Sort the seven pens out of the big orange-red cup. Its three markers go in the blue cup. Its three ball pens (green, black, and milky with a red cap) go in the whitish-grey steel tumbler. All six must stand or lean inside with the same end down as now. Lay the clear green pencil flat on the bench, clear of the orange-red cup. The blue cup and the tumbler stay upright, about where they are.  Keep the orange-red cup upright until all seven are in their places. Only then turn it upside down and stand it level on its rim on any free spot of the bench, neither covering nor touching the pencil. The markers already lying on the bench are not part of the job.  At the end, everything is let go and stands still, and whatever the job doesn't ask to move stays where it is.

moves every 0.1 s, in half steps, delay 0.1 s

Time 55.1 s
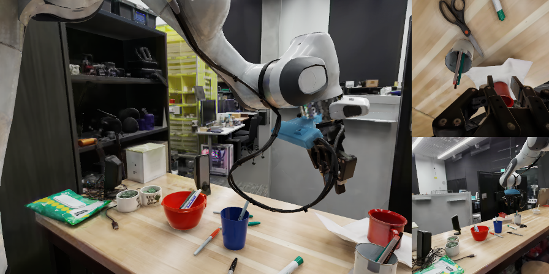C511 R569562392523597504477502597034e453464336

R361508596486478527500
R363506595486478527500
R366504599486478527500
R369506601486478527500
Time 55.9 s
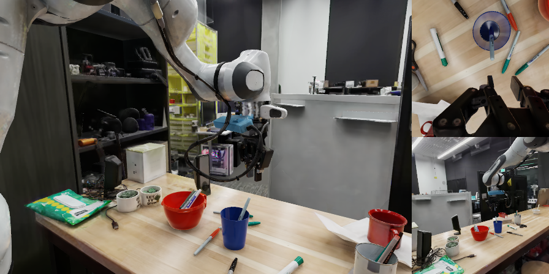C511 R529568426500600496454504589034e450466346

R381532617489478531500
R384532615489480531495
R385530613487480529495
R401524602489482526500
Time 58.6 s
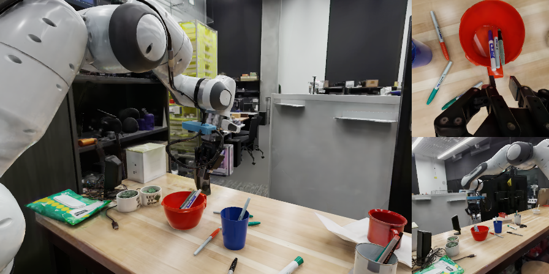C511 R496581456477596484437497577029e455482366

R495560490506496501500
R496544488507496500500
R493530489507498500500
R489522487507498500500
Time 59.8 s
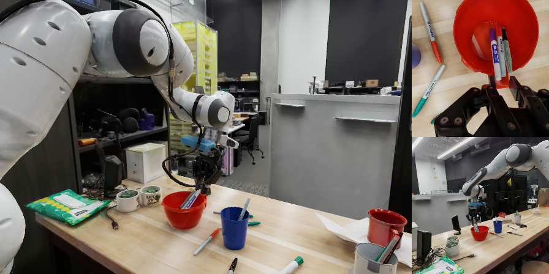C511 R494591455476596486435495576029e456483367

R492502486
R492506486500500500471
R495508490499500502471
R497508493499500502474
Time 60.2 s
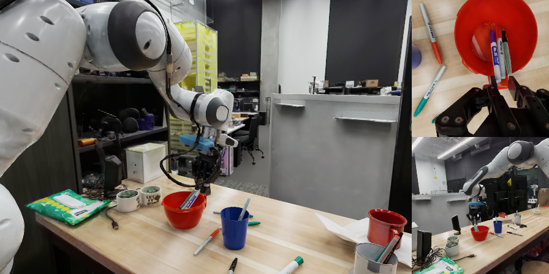C511 R494590453476596487435495576015e455481365

R500504500500500500484
R502490504500500500485
R506474506500500500485
R508444507503502495490
R509416505505504491490
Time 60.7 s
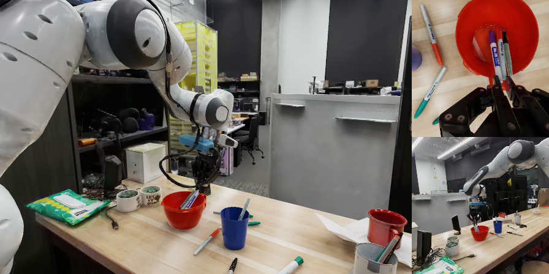C511 R494589453477596488435494576015e454479364

R507378500509508482490
R502352492513512475490
R502338478515516467490
R504336470517518461490
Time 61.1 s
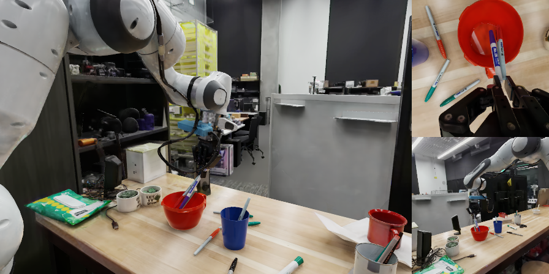C511 R495571455484599496437493578014e449472356

R523352442517520456490
R544370419518520455490
R570400391519522457490
R591422372519522457490
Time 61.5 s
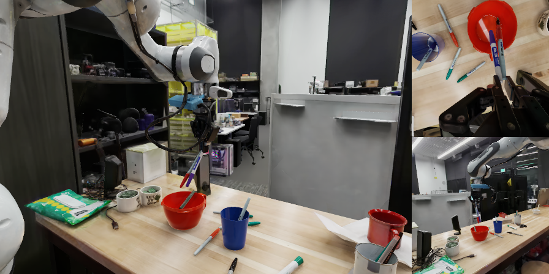C511 R500550448504600507443496582014e439461341

R604440362519522460490
R608450359518520462490
R603472371515516467490
R598490384512514472490
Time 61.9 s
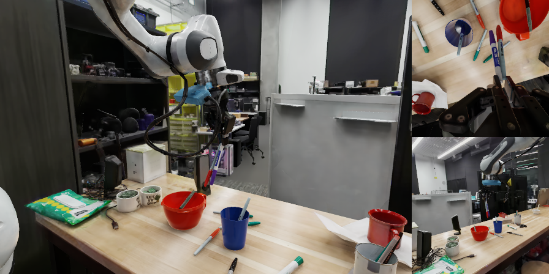C511 R514543431521597515449497586014e431456328

R588514408507508481490
R584532427504504486490
R570532453501500491490
R558528470500498493490
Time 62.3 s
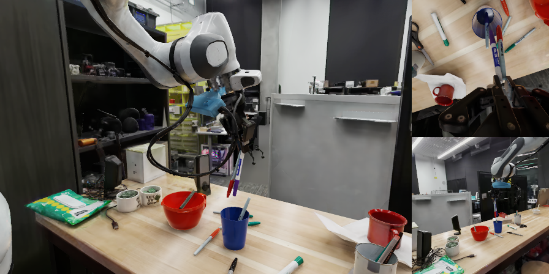C511 R527547415530593519454497589014e428455321

R541512490
R530504504
R524496510
R523494512
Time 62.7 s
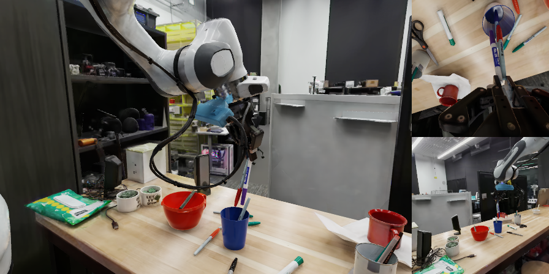C511 R529549412531593519454497589014e429455321

R523494512
R523494512
R522496511
R520496510
R515496509
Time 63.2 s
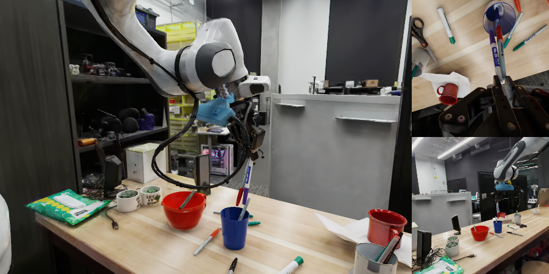C511 R531548412532593519453498588014e429455321

R509498508
R501498505
hold
R494498499
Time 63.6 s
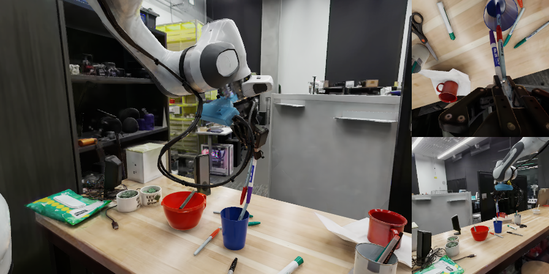C511 R533548414533593519453498588014e431455323

R496498495
R496500495
R496500495
R496500495
R496500495
R496500495
R496500495
R495498497
R495498497
R497498498
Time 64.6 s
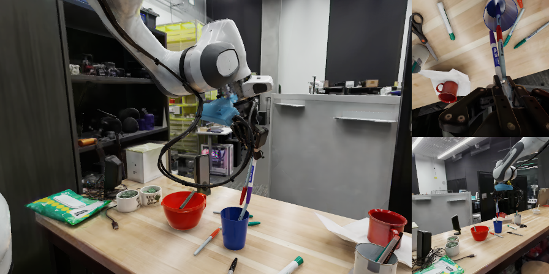C511 R533549414532593519453499588014e431455323

R497498498
R497498498
R497498498
hold
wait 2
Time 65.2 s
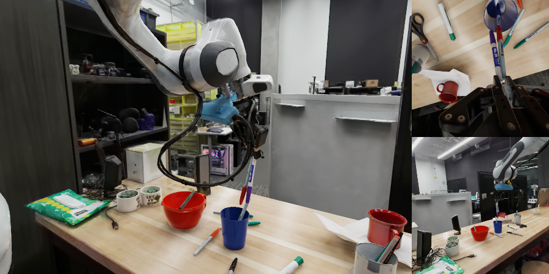C511 R533548413532593519453499588014e431455322

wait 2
R494516499
R492530498
R487560494
R484586495
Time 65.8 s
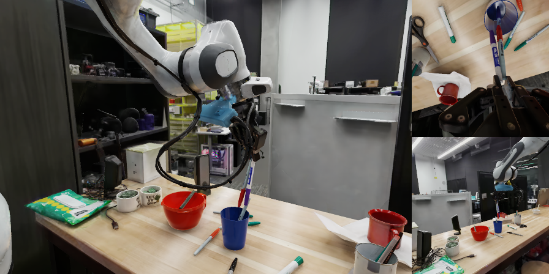C511 R531551412531593517454499589014e431455323

R485596498
R487600502
R492590505
R495582509
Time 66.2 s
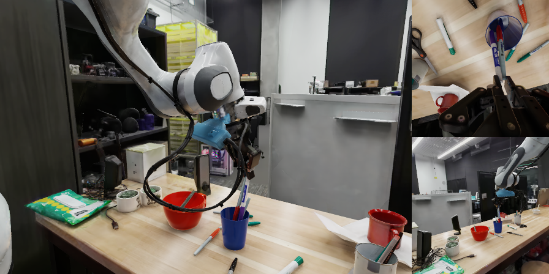C511 R527564410531594517454499589014e432456324

R499566509
R501554510
R505534510
R509520512
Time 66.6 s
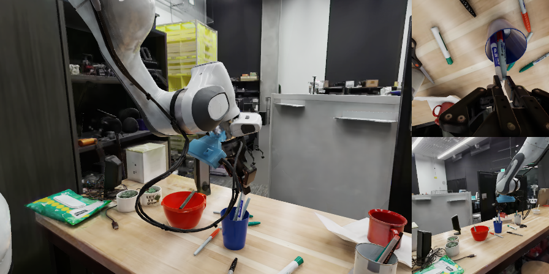C511 R525573409531594517454499589014e434456326

R512510512504500498519
R513506513504500498519
R513504513504500498519
R513504513504500498510
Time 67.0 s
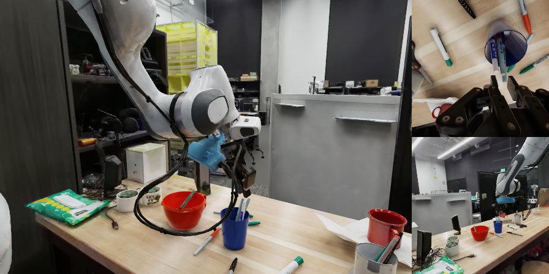C511 R525573409531594517454499589032e435456327

R510488511
R508472507
R493440515502498501500
R478412522500496504500
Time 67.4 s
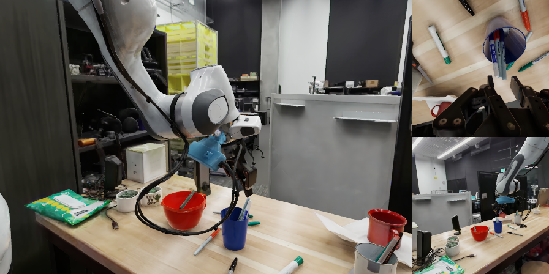C511 R526571411532593519453499588033e434456327

R443426559496490514500
R413450595493484524500
R389488627490476532500
R382518646488472535500
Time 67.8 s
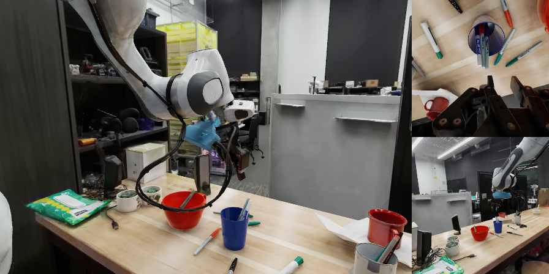C511 R517563422525595519450496586033e432456328

R387544649488472535495
R397562648488472535495
R413568632489476531493
R425566616490478529500
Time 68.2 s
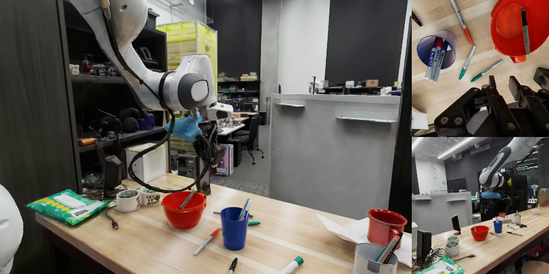C511 R499569442510598517440492580028e436459337

R446550589491482523495
R460534567493486519500
R477514542496490514500
R486500524498492511500
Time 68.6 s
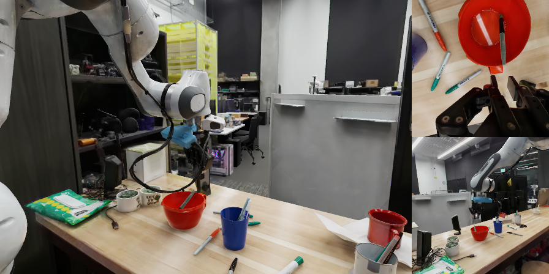C511 R493577452502599514437490577024e441463347

R490492513498494508500
R489490507498494508500
R488492504498494508500
R488494504498494508500
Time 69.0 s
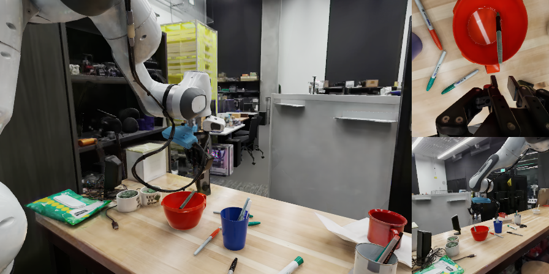C511 R493577454501599514436490576024e442464349

R491494504499494506500
R495498504
hold
hold
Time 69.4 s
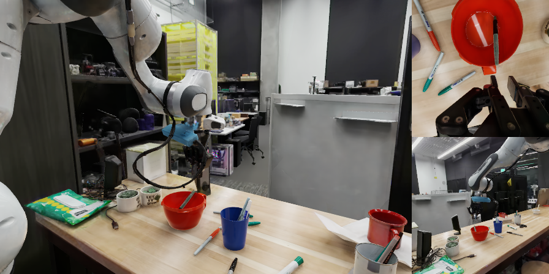C511 R491576454497599513435488575024e442465349

hold
hold
hold
hold
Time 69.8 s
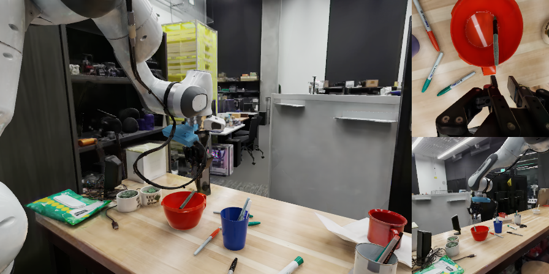C511 R491577454497599513435488575024e442465349

hold
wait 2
R492512493506498501500
R486524489510494503500
R472552476520486505500
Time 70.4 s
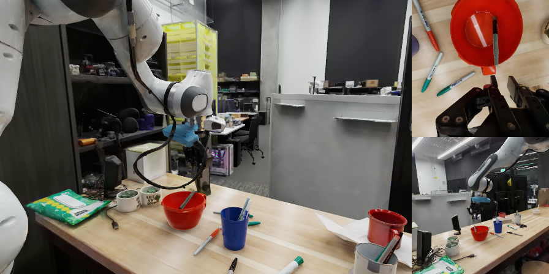C511 R491577454496599514434487574024e442465349

R465574465529482506500
R466580459530482504500
R471574455527484502500
R482556468518490497500
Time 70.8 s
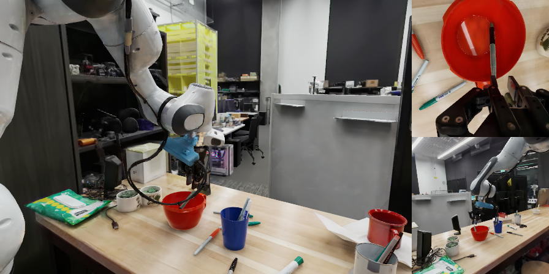C511 R486588452488596526429473565024e443465349

R489544484512494496500
R493538496508498495500
R496536502506500494500
R502528501503502495500
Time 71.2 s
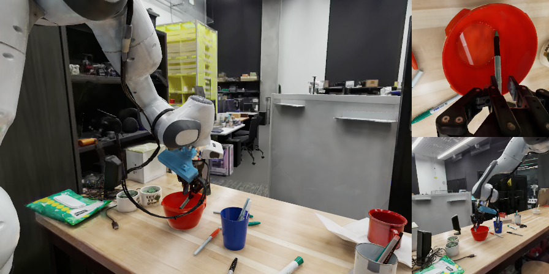C511 R484594451487595530427470562024e444465350

R504518498503502495500
R504510498
R505504499503502495500
R505502499503502495500
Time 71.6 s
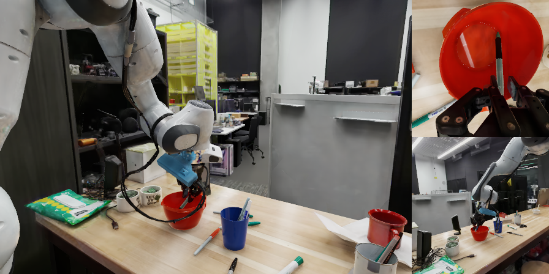C511 R483596451487595529427471562024e445466351

R505502499503502495500
R503504495
R501504494
R500504493501500498476
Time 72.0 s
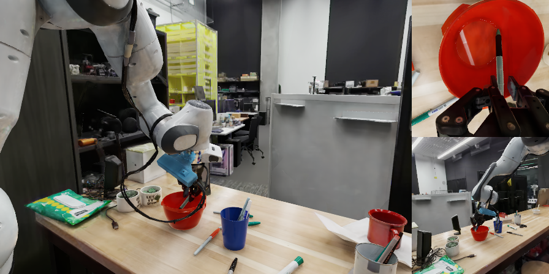C511 R484596451489594531427471562024e445466351

R499502495500500500476
R499498497500500500479
R499496497500498500489
R502480501500500500490
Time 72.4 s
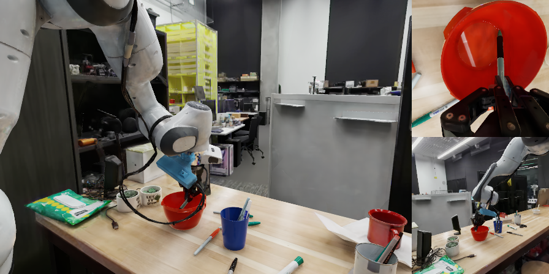C511 R484596451489594531427471562010e445466350

R507464504500500500490
R519442500495514509490
R528424496491526515490
R540406487481546531490
R552396480475562538490
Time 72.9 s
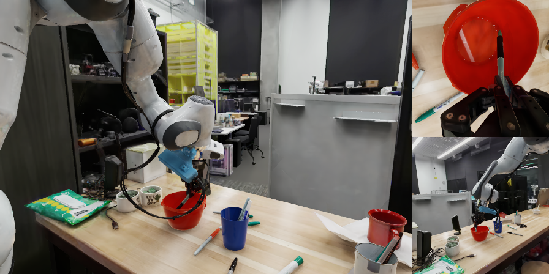C511 R486591451488594531433469567010e444465348

R560398478470572545490
R563404480468578549490
R563436496467580550490
R564464513466580552490
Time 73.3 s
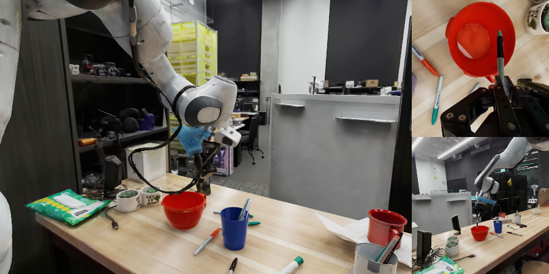C511 R495577448478594527467467588010e445464345

R567500536466580552490
R569528556467582555490
R573550569467582555490
R576558576469580556490
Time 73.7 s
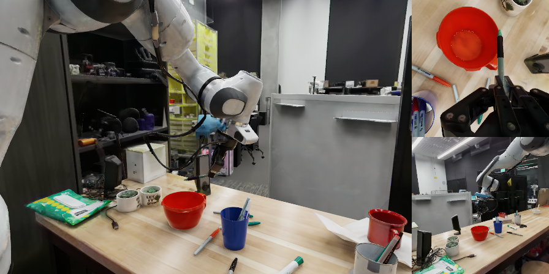C511 R505576450465590526518480596010e454471351

R575576580474566547490
R572588583479552539490
R561598581484534527490
R550600577489520519490
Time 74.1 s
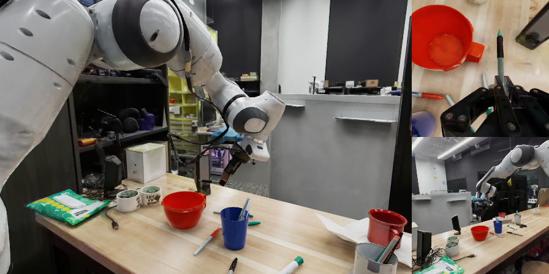C511 R515586458458586529546493589010e465483359

R535580566492510514490
R524560554494504510490
R511528539495502509490
R503506530496502507490
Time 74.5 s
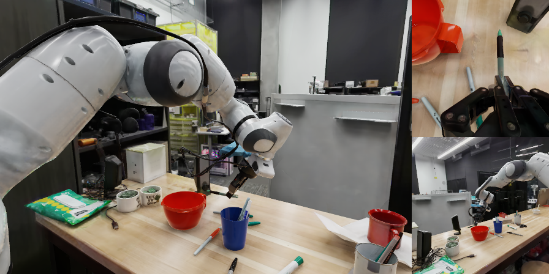C511 R521600465456585529551497586010e472497366

R497492521494502506490
R493488515494502506490
R490490513494502506490
R488494509494500506490
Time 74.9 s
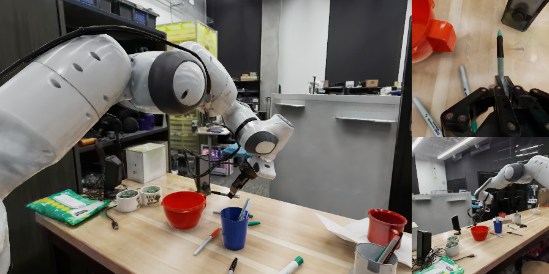C511 R522600467455585530552497586010e473500368

R491498507494500506490
R498500503
hold
R505502499
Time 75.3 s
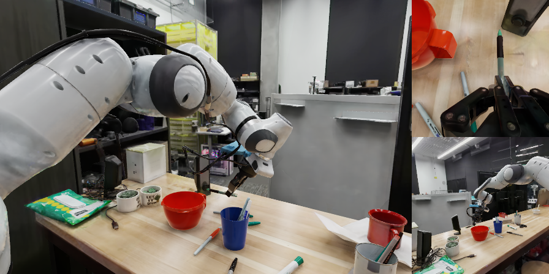C511 R520600468453584528552501586010e473502368

hold
hold
hold
hold
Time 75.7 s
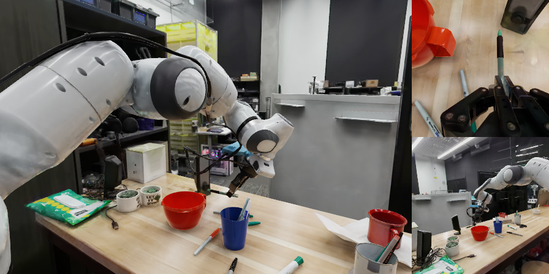C511 R521600468453584527552501586010e473503369

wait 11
R497516498
R497532498
R498546499
R500556500
R502558504
R506554506
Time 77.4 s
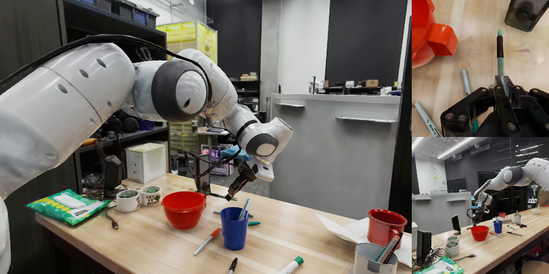C511 R520604467452584526552503586010e474504369

R508540510505500496490
R509526512506500494490
R508516514506500494522
R508512514508498495522
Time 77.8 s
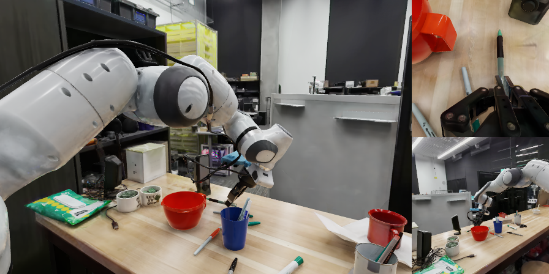C511 R520609466452584525552504585010e474506370

R507510511508498495522
R507510511507498497512
R509494508
R510478503
